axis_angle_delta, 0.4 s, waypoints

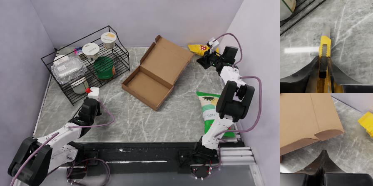R 512 -354 174, 75 56 -35, 59 -81 -1, 0. L 276 235 62, 86 -1 -51, -3 -100 -4, 18. Camera -181 21 963, 51 -3 -86, -2 -100 2

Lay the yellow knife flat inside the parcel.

right position: 0.0 0.0 -0.1; rotation: -0.07 0.11 0.99 0.3
left position: 0.9 -0.8 3.5; rotation: -0.47 -0.86 0.22 4.0; gripper: 0.0
